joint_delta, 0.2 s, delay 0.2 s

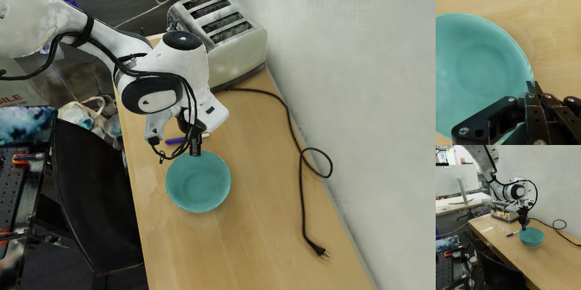R joints 14 39 -4 -104 -13 141 19, 635 81 96, 0 -17 -98, 0 98 -17, 2. Camera 667 -263 804, 3 45 -89, 100 -6 0

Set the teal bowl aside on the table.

R426572491641527447395498
